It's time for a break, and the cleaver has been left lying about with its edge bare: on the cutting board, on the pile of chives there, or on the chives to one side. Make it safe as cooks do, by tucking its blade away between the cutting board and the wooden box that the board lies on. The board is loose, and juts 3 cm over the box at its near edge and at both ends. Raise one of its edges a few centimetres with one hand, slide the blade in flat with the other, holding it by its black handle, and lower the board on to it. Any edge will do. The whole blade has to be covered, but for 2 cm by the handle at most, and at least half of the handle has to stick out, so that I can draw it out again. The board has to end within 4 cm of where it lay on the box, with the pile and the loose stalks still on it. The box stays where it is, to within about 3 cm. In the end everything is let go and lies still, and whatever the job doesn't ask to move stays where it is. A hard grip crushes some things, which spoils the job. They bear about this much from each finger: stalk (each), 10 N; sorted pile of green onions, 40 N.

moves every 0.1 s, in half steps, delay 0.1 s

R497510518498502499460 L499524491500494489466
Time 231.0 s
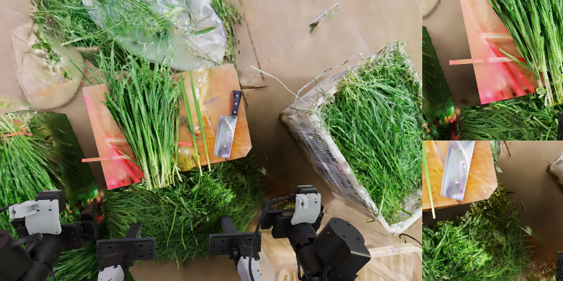C598 R565631207501590545600498501094 L438628209500590543600500500094

R493520538496502500460 L499548480500488478466
R490538569494504500475 L502580468504480458482
R488550594494508500500 L506586464513474445500
R489552608496512499500 L513588468519470436500
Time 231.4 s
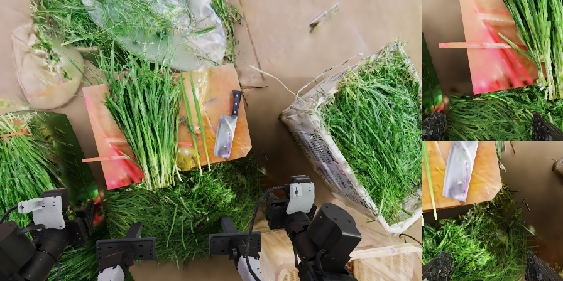C598 R562637215499592539600500502051 L436644202509592537598486512061

R492550613496514499500 L519584480524470434500
R493544616499516497500 L523580492525472432500
R491536619501516498500 L521576496525472432500
R490532617501514496500 L519570501525472432500
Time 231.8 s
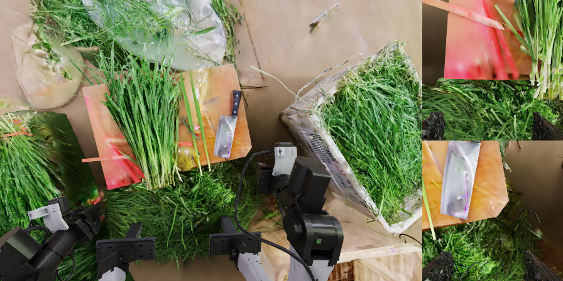C598 R560648228500595532600500499051 L435661195527587542586459529061

R491536615501514498500 L518566503527472433500
R490542612499514497500 L519564507527470433500
R489546608496516499500 L516564509525470432500
R488548607494516498500 L515562512523470432500
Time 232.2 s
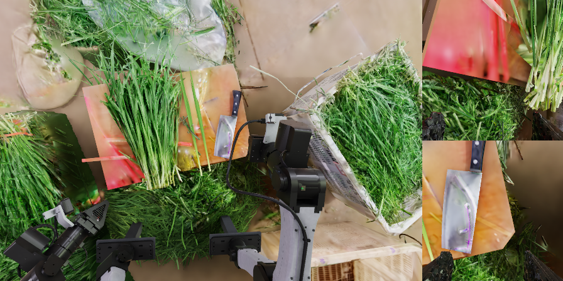C598 R558658249501596529600500495051 L436680191546571554557430543061

R486552600492516499500 L511558515523468432500
R487560587496516500500 L510554519524468434500
R487566577502516501500 L506550522524466434500
R487564564506516502500 L501540524524468441500
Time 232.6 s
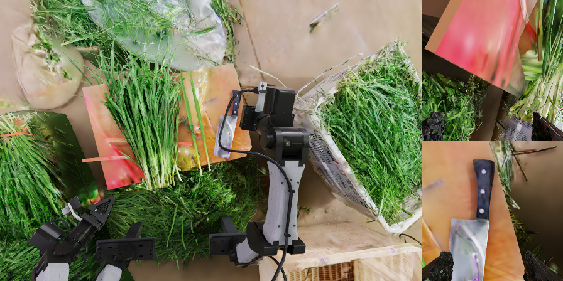C598 R555666265502596529600501490051 L438693189555554564525417549061

R489552575514514501500 L496532526523468447500
R492534574521512502500 L492516527523474459500
R492524568523512501500 L490506524521478470500
R496510548517508500500 L489492522518484481500
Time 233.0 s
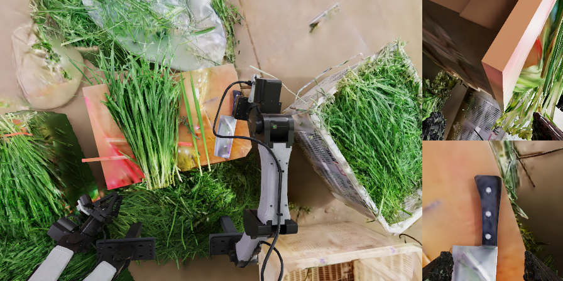C598 R553676274502594533599504485051 L439703191557536574495412547061

R497510529511506500500 L494484515516490487500
R500510515505506498500 L496480509513494488500
R500512511 L500480506509496488500
R500512506 L503482503508496486500
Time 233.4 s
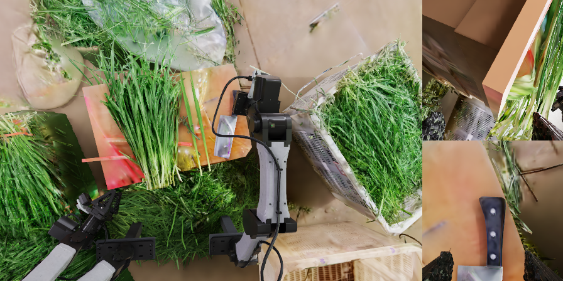C598 R553676277502593537599505484051 L438704192554533577493410544061

R500508504 L503482503507496488500
R500510504 L504486501504498489500
R501510503 L504490500503498493500
R502510501 L504494500500500494500
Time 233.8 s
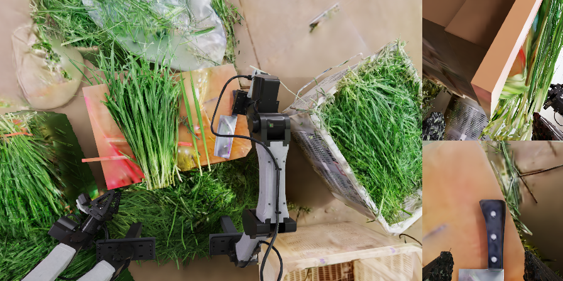C598 R553676278503592538598504483051 L438702193554529579489409541061

R501510498 L505498498
R501506498 L505500498
L503502497
L503502497
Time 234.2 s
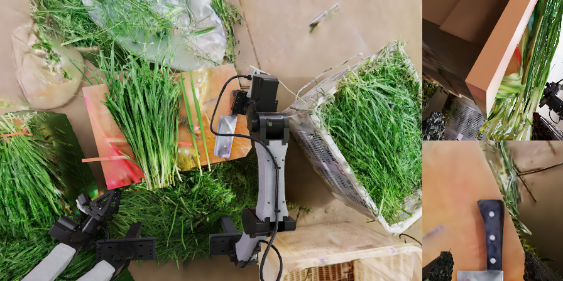C598 R553677278504593538598504482051 L438701193555527579488409540061

hold
hold
hold
hold
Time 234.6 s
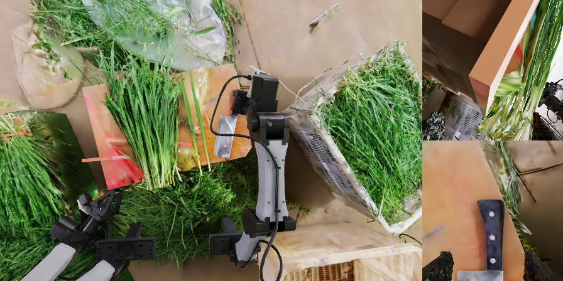C598 R553677278504593538598504482051 L439701192555527579486410541061

hold
hold
R499528493490500498500 L506504511
R498558484480500496500 L516506519
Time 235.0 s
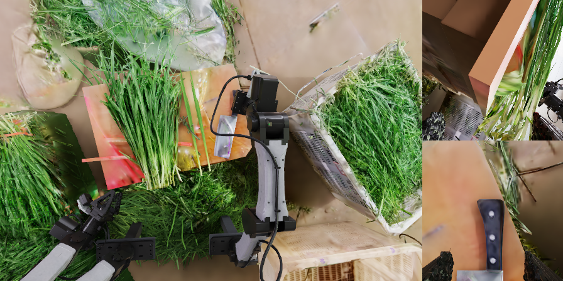C598 R553677278504593537598503482051 L439702193555527579486410541061

R497570480475500497500 L519508523
R498578478474500496500 L515506532
R502562479476502495500 L501504541505496509500
R501548486481502494500 L499504540505494509500
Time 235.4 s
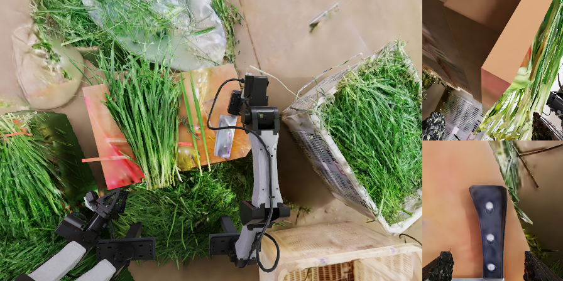C598 R553691276505596526598500482051 L444703194558527577484411543061

R503524488487502495500 L490502535504492510500
R503520486490502498500 L485498533506492513500
R504516484490502498500 L485496533507492514500
R503520486492502499500 L492498527506494511500
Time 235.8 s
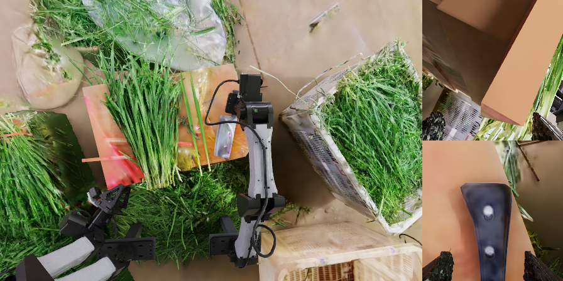C598 R552698276506597522598498482051 L445704198557527577484411543061

R503528486490502498500 L495500524504494510500
R504528484490502498500 L494496521504494510500
R503530486490502498500 L492494520506494513500
R503526488490502498500 L493494519504494512500
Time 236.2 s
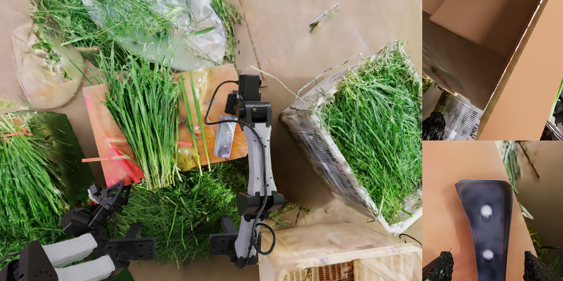C598 R553700275507598519598497482051 L446705200557527577483411543061

R502526490492502499500 L496496516504494510500
R502524490492502499500 L497498514503496510500
R502510494 L496498511503494508500
R502508494 L493494512504494510500
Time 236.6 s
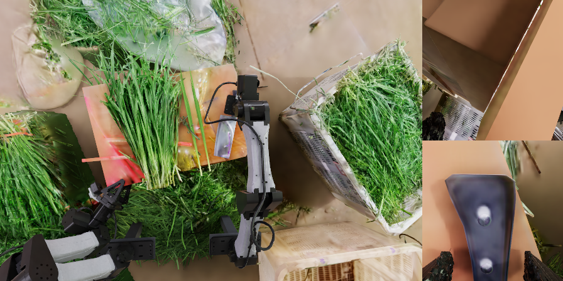C598 R553704274507598517598496482051 L446706201557527577484411543061

R502508494 L494494510504494510500
R502508494 L494494509504496510500
R502508494 L495494507503496510500
R502508494 L495494507503496508500
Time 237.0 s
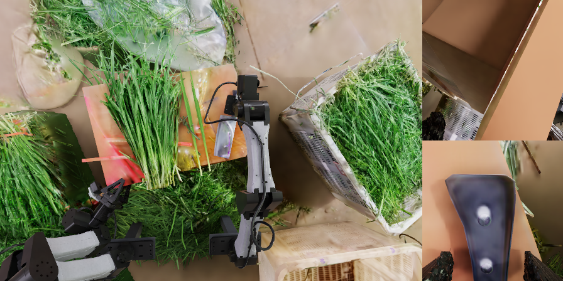C598 R553704274507598517598496482051 L446706202557527578484411543061

R502508494 L495494507503496508500
R502508494 L493492508505498509500
R502508494 L493494506506498507500
R502508494 L494494504505500504500
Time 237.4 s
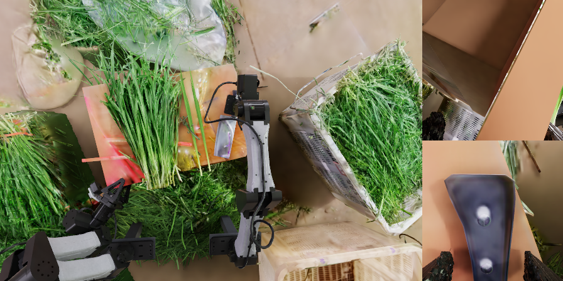C598 R553704274507598516598496482051 L446706202555529579485411543061

R501508496 L497494503
R501508496
R501506496
R501506496
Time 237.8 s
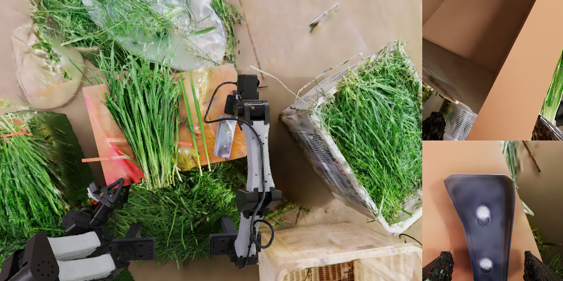C598 R553704274507598516598496481051 L446705202554528579486410542061

R501506496
R501506496
R501506496
R501506496
